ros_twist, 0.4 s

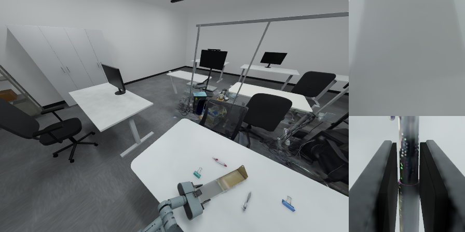R -201 -730 110, 0 0 -100, 81 59 0, 11. L 396 -188 25, 30 -78 -55, -94 -35 0, 75. Base. Camera 212 2 797, 79 0 -62, 0 -100 0

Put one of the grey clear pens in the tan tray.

right_twist: {linear: {x: 0.150, y: 0.057, z: 0.036}, angular: {x: 0.00, y: -0.01, z: -0.01}}
right_gripper: {position: 0.005}
left_twist: {linear: {x: 0.000, y: -0.001, z: 0.000}, angular: {x: 0.00, y: 0.00, z: 0.00}}
left_gripper: {position: 0.034}
cmd_vel: {linear: {x: 0.000, y: 0.000}, angular: {z: -0.004}}
